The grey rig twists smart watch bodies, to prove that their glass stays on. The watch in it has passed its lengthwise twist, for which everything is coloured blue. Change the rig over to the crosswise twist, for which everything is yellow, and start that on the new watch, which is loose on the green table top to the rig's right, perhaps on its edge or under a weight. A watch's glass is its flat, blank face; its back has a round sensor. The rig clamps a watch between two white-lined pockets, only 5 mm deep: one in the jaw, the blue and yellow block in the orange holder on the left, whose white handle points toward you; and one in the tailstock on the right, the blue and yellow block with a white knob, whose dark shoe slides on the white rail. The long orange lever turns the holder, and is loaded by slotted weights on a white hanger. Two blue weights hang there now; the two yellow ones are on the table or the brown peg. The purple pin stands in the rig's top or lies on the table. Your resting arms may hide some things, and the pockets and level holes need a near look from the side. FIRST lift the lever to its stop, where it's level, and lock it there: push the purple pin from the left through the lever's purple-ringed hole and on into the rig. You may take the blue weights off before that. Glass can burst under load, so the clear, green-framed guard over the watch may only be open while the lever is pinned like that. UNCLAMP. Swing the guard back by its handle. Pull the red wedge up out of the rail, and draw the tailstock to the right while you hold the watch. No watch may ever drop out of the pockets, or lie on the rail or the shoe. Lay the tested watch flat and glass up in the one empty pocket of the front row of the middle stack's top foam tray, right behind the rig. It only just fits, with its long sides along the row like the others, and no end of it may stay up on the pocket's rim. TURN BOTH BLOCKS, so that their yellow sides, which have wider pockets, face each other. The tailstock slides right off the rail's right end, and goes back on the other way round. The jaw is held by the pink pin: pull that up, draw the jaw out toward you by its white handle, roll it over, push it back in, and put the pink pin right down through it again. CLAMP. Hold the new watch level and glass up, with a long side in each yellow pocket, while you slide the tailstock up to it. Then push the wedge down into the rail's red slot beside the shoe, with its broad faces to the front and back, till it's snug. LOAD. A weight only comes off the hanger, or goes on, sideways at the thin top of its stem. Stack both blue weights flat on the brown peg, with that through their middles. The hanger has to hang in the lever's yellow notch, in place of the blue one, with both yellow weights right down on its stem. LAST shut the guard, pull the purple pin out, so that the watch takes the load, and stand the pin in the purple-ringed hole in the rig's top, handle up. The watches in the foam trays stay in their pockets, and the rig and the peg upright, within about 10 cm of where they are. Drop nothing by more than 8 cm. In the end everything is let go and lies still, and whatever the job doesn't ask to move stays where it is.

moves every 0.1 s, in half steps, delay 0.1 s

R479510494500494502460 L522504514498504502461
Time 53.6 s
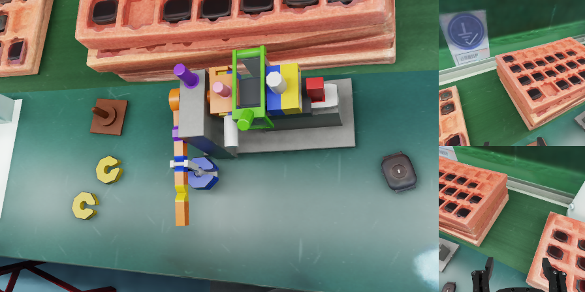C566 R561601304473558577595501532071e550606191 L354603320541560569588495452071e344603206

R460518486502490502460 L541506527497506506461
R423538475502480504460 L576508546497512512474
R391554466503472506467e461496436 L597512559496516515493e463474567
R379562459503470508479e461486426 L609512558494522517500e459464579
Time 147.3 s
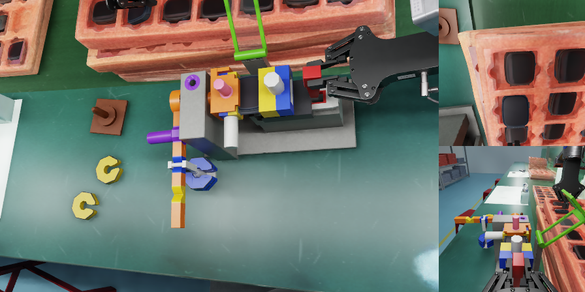C566 R485631306402518501501500600016e568574245 L427636348527596498509499600002e370538290

R502536498
R498544496
R496544496
R496542498
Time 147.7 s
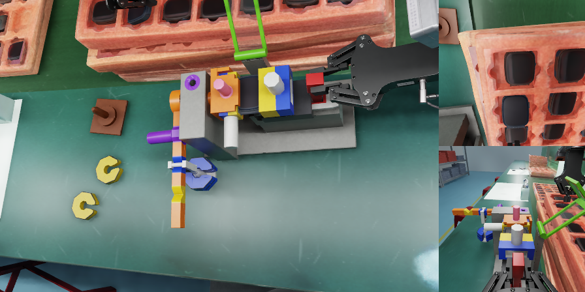C566 R485639306402518501501500600016e566577247 L427636348527596498509499600002e370538290

R498530498
R498522500
R500512500
R500506500
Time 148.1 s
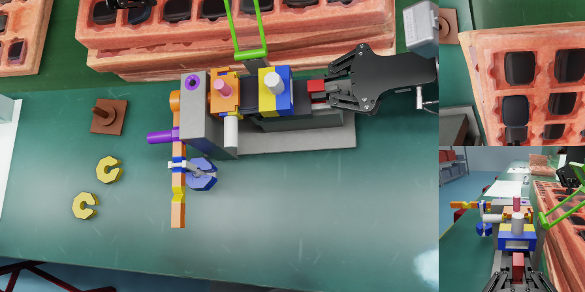C566 R484643306402518501500500600016e565579248 L427636348527596498509499600002e370538290

R500504500
R500504500
R500504500
R500504500
R500504500
R500504500
R500504500500502498514 L498512500
R500504500500502498506 L494524501
L490524501
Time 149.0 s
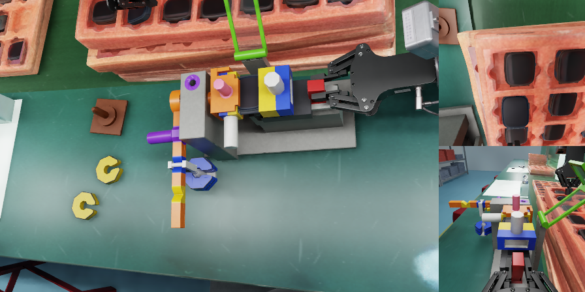C566 R484643307402518502502500600024e565579248 L426638348527596498510499600002e370539290

L486516502
L486510504e488520499
L488508501e488520499
R520496498500500500518 L496508500
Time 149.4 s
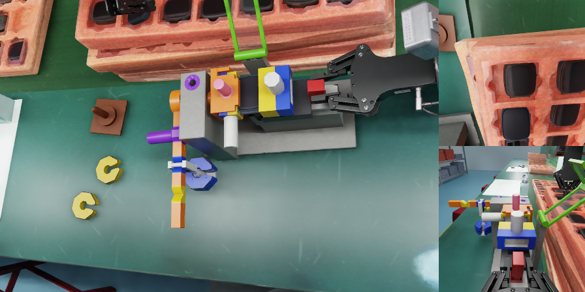C566 R484644306402518501501500600022e565579248 L424640348527596498510499600002e369541290

R540492499500500500518 L496510500
R543474507500502498511 L496508500
R534454512 L496508498498500502505
R514430517504500502500 L502502500498500502505
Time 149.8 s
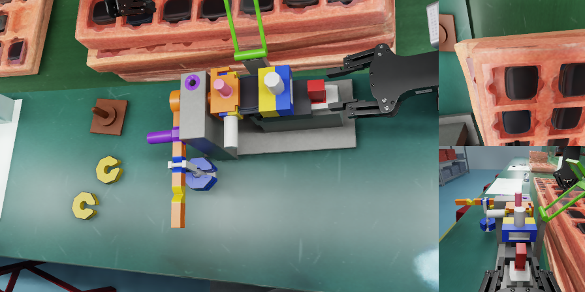C566 R492640305402520500501502600039e567576246 L424641348526596498509500600002e368543291

R502420520 L510502499
R496438500504498502500 L512492499
R493462477 L510480501
R493488434502498500500 L510476501
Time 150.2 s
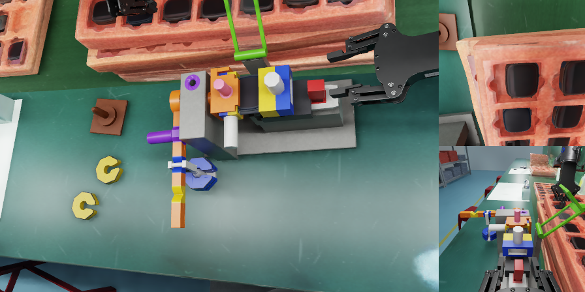C566 R491630304402519499500501600039e571571240 L425639348526597497509500600003e369542291

R495504400502498498500 L510478499
R498526392 L506488497
R497536400498498500500 L504494500
R496530430
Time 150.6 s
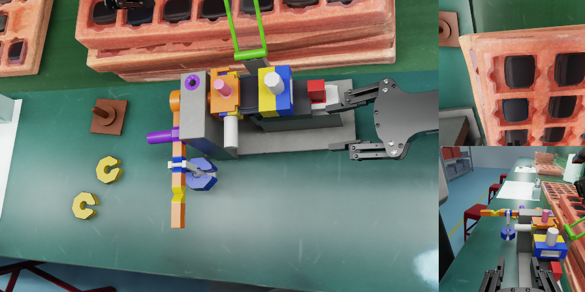C566 R490634284402521498498499600039e574567231 L426637348526597497509500600003e369540290

R499520456
R500508480
R499504492
hold
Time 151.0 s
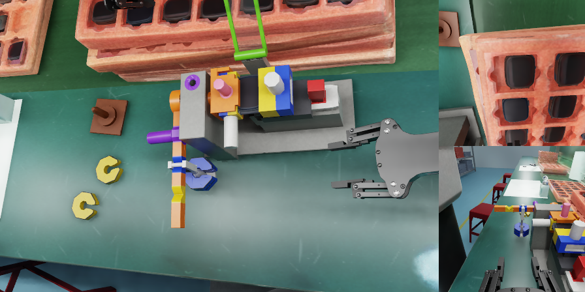C566 R490636278402521498498501600039e575567228 L426637348526597497509500600003e369540290

hold
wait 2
L497500492493488495522
L494500485485474492522
L480504470468452486513
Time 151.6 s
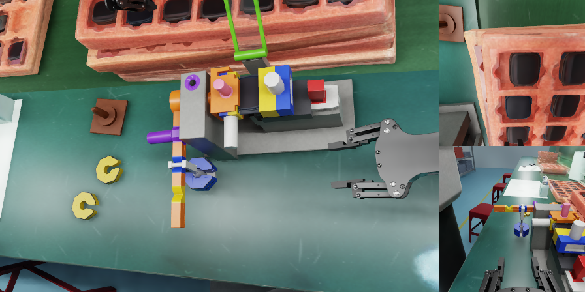C566 R490636278402521498498500600039e575567228 L426636346529596495501505600023e366542289

L477504460457432479500
L469506459453424477500
L471504453451424475500
L471506455453426477500
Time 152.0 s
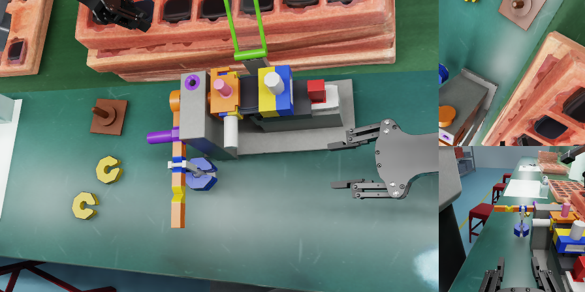C566 R490636278402521498498500600039e575567228 L422636337551585485455541579024e356548284

L473506457455430479500
L477506460464444482500
L480506466470458485500
L479504460462450484500
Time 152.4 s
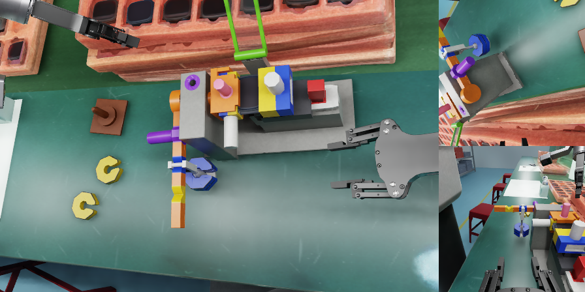C566 R490636278402521498498500600039e575567228 L419635329570571490436569533024e341554272

L474504453454436481500
L468508433443436476500
L467510419435440475500
L468512409429446474500
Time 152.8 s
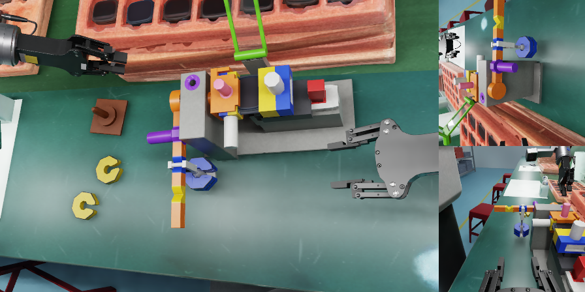C566 R490636278402521498498500600039e575567228 L415635318583556498445581478024e333557260

L471508403426452472500
L487508403428460472500
L504508407433468473500e480516444
L514510428445478480500e488520461
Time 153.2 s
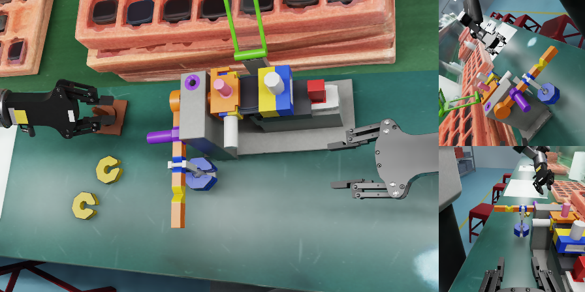C566 R490636278402521498498500600039e575567228 L413635300593536501476564427024e327558249

L514512446460486484500
L514512464473492489500
L511514473479496494500
L528528465462492486500
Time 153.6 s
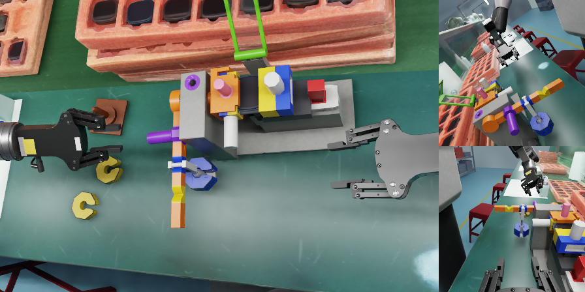C566 R490636278402521498498500600039e575567228 L416636293596528501488548413024e327562247

L545544455443486478500e516544534
L548562446441492480500e522560538
L547562456445492480500
L535546468460496486500
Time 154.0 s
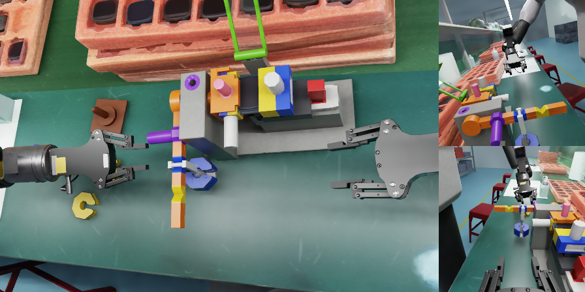C566 R490636278402521498498500600039e575567228 L425644287599511504502511401024e330569253

L519534474475500495500
L507516487490498497500e501520492
L501508492e496512484
L496506498
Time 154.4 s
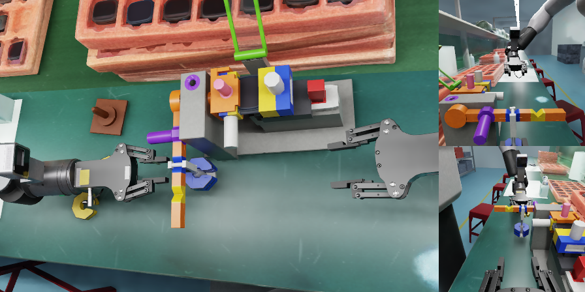C566 R490636278402521498498500600039e575567228 L428648283600508503503501400024e333574257

L496506498
L496506498
L496504498
L498502498
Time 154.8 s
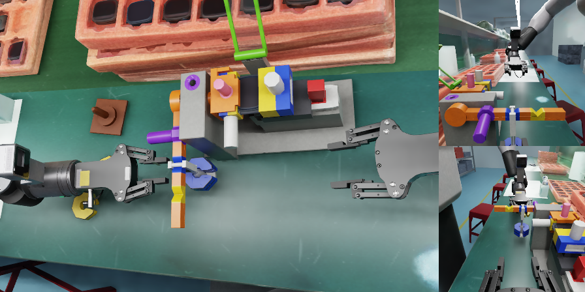C566 R490636278402521498498500600039e575567228 L428648283600508503503500400024e333575256

L498502498
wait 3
L514502500
L528504501
L542504499
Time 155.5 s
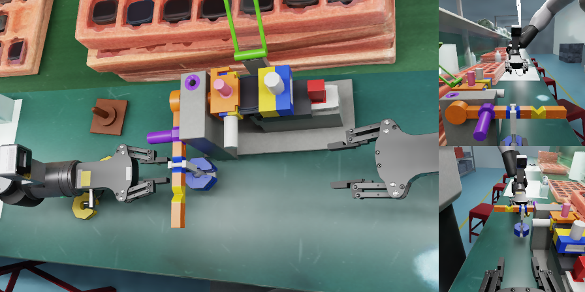C566 R490636278402521498498500600039e575567228 L430649284600509504504500400024e333576256

L548504499
L540500497e506522497
L530498497e501518490
L514498498500500498476
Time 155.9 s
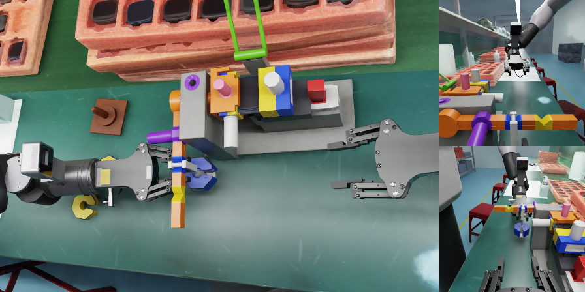C566 R490636278402521498498500600039e575567228 L437650284600509503503500400024e335579257

L506500499500500500476
L504498500500502500488
L502498500500500500491
L502500500500500500491
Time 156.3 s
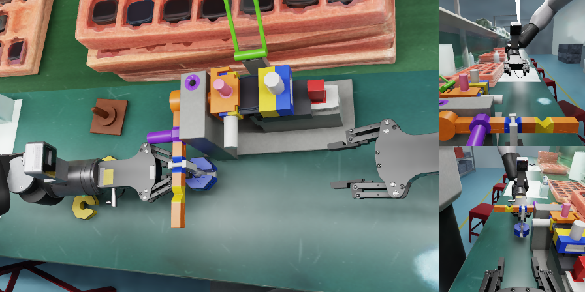C566 R490636278402521498498500600039e575567228 L438650284600509503503500400010e335579257

L502500500500500500491
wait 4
L502488496
L501478490
L501480472
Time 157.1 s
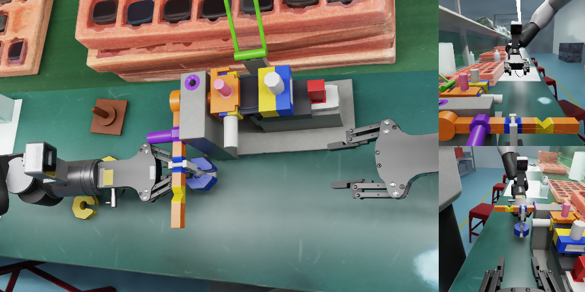C566 R490636278402521498498500600039e575567228 L438649283599510503503500400010e334579256

L501488458
L501500454
L501504458e493512475
L501508474e498516480
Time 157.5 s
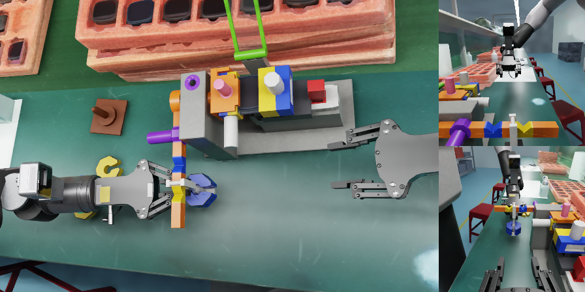C566 R490636278402521498498500600039e575567228 L438649275599510503503501400010e333578253

L500516482
L501514488
L500506498
hold
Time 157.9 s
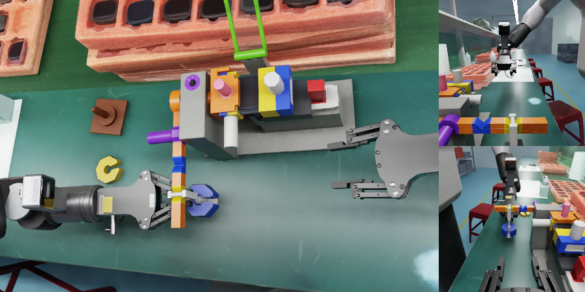C566 R490636278402521498498500600039e575567228 L438650273600509503503500400010e332580251

hold
L500502500500500500514
L500502500500500500509
L500502500500500500507
hold
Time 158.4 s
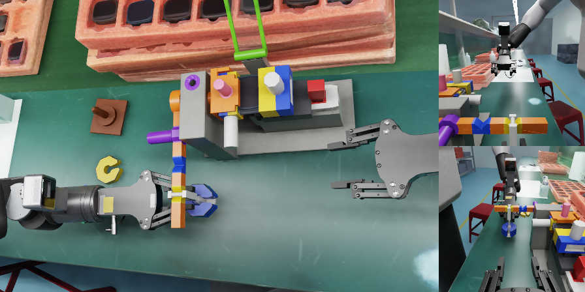C566 R490636278402521498498500600039e575567228 L438651273600509503503500400019e333580251

hold
hold
L478498501500500500540
L456496499500500500540
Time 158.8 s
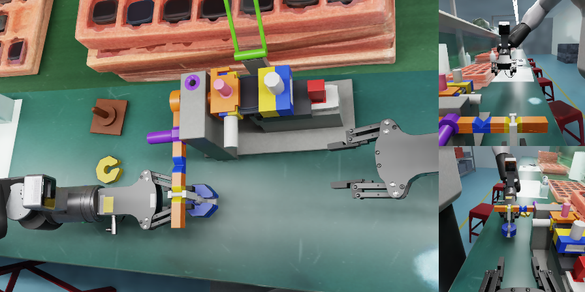C566 R490636278402521498498500600039e575567228 L437650273600508502502500400032e332578250

L418502501501500510534
L394506502500502520515
L400508505501500524505
L418510507501500522500e478458452
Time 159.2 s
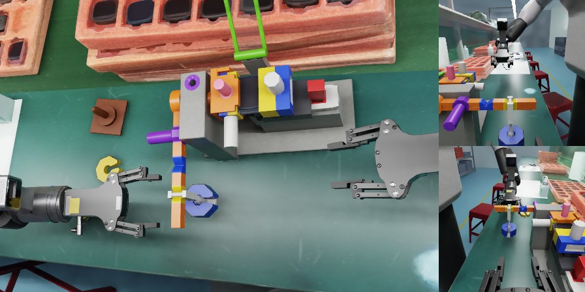C566 R490636278402521498498500600039e575567228 L419651273598520501501500400066e328571245

L468508504500500518500e486476465
L506510503500500518500
L554504496500502518500
L581502501501502522500
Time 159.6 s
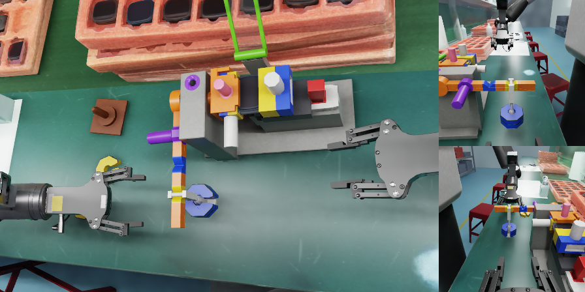C566 R490636278402521498498500600039e575567228 L418655273594535501501500400066e325567240

L572492498502504514500
L550490498503504508500
L524496499
L510494499
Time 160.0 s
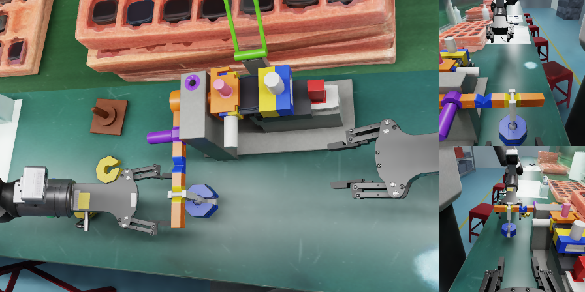C566 R490636278402521498498500600039e575567228 L429654273591542499499500400066e326567241

hold
hold
L524508499
L548516499500504500500
L552518494
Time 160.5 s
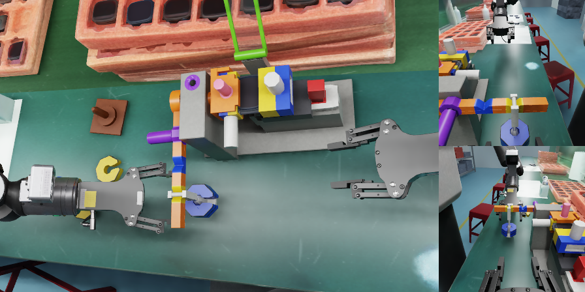C566 R490636278402521498498500600039e575567228 L434656273590543499498501400066e327569243

L544518495
L524512495500502500465
L507506495498502500465
L498504498498500500477
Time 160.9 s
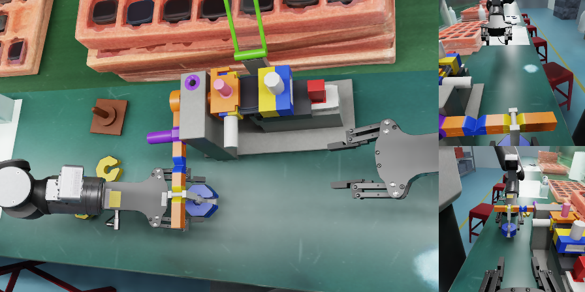C566 R490636278402521498498500600039e575567228 L439658273591542497497500400050e329574247

L498504498500500500481
L498504498500500500481
L498504498500500500481
L498504498
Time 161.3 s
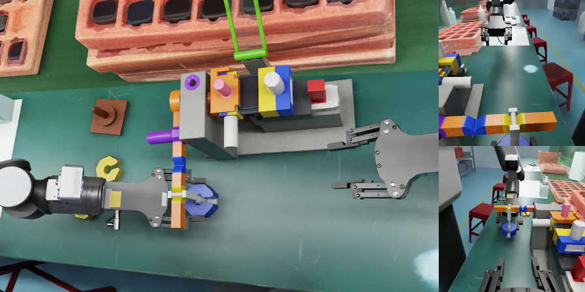C566 R490636278402521498498500600039e575567228 L439658273591541498497501400050e329574247

L498504498
L498504498
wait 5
L498490500
L496478500
L496466500
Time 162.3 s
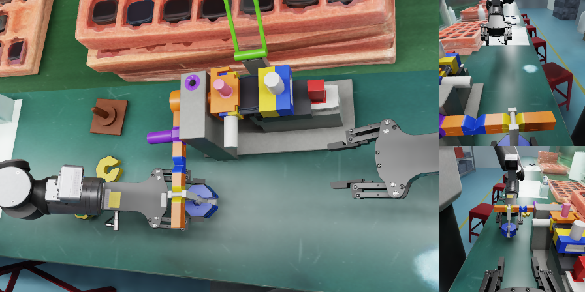C566 R490636278402521498498500600039e575567228 L438656272590543497497500400050e328572246

L502456502
L484468504
L466482506
L453492509
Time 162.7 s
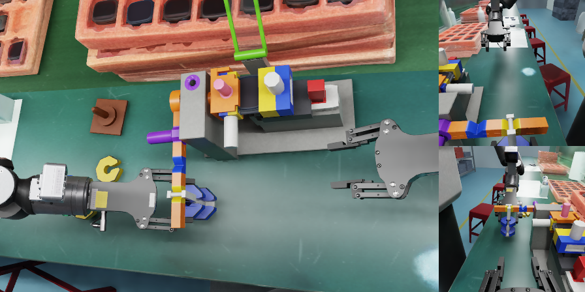C566 R490636278402521498498500600039e575567228 L435652272591542497497500400050e326568243

L447494510
L448496538502492500490
L453498566502488500490
L448496594502484500490
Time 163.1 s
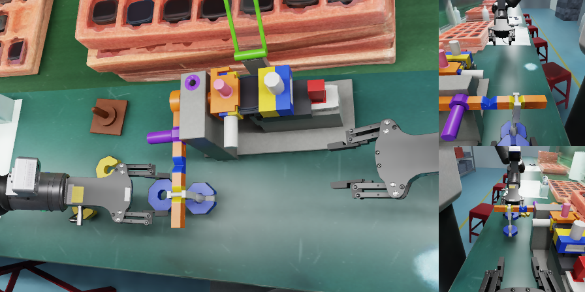C566 R490636278402521498498500600039e575567228 L424653278591543501501499400050e325566241

L442498613502480498490
L437498618504480498490
L432500614504480500490
L421502606506478499490e504518504
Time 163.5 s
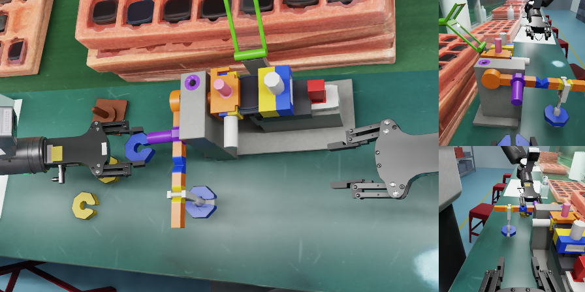C566 R490636278402521498498500600039e575567228 L410654301590542514516498401050e326567242

L412502597504480500490e504520500
L405506567502480500490
L403506549504480500490
L429504526502488500490
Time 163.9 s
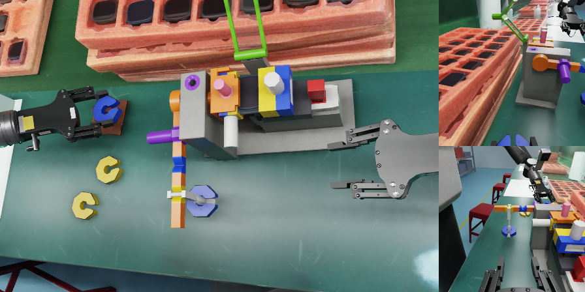C566 R490636278402521498498500600039e575567228 L392655315587541527530500405050e327569243

L451502516502492500490
L481494508
L494496505
L502494504
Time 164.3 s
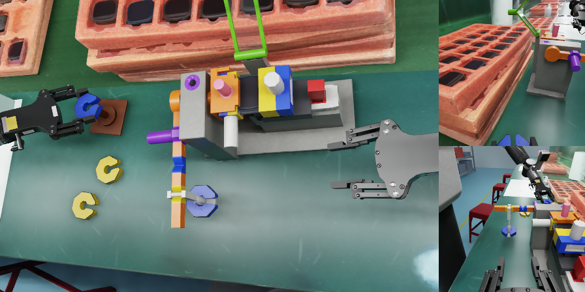C566 R490636278402521498498500600039e575567228 L385656317586542530534500406050e327570242

L502492504
L502492504
L502492504
L502494504
L502496502
hold
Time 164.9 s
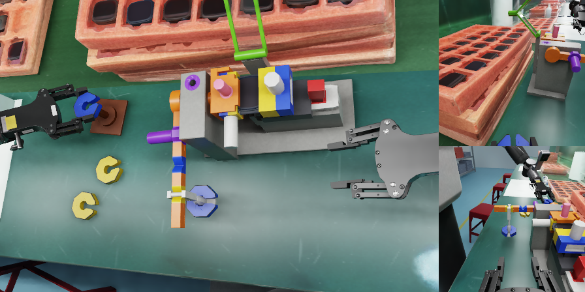C566 R490636278402521498498500600039e575567228 L386655317586541531533501406050e327571243

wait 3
L500512502
L498528502
L500546498
L499556494
L500556496
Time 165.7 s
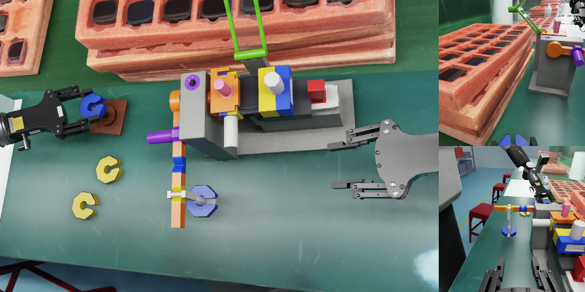C566 R490636278402521498498500600039e575567228 L385663318586541531533501406050e329575246

L500550498
L500530496
L500514496
L500504498
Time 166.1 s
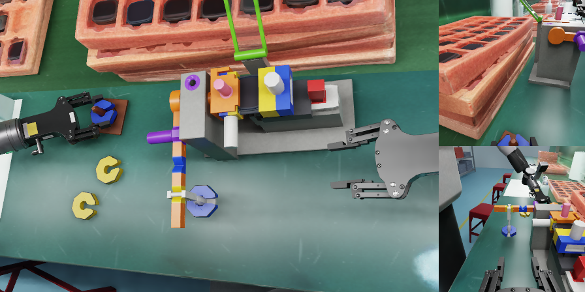C566 R490636278402521498498500600039e575567228 L385668318586541531534501406050e331578248

L500504498
L500504498
L500504498
L500504498
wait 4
L500500500498500500514
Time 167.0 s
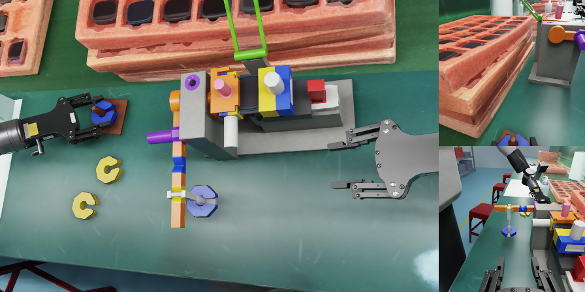C566 R490636278402521498498500600039e575567228 L385668318586541531534500406050e331579248

L500500500498500500506
hold
hold
hold
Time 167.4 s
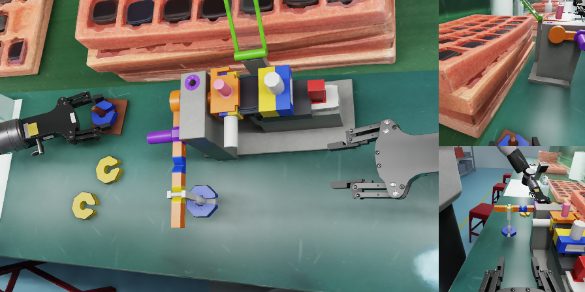C566 R490636278402521498498500600039e575567228 L385668318586541531534500406056e330578247

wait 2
L496482496500500500509
L489462495500500500509
L497456494500502500507
L511458495
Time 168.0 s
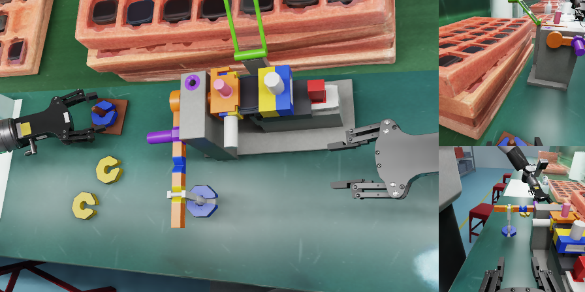C566 R490636278402521498498500600039e575567228 L385663316586542530533499406065e329575246

L555472484502510500500
L588484476502516500500
L606488456500518498500
L606490438500518498500
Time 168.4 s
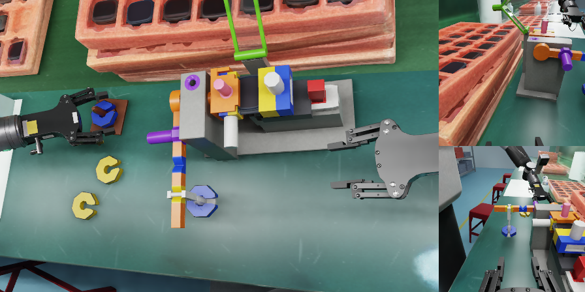C566 R490636278402521498498500600039e575567228 L402659309588542520522500403065e327572244

L593490417500518498500
L582492404500518500500e493496477
L575496395498518500500e493498475
L571492395498518498500
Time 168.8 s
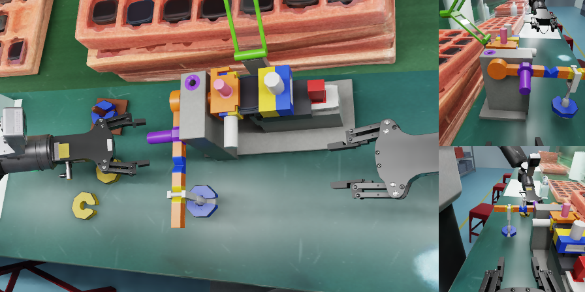C566 R490636278402521498498500600039e575567228 L419658290590543508509501400065e327571241

L561494400498516498500
L554494407498514498500
L537498433498510500500
L523498457498506500500
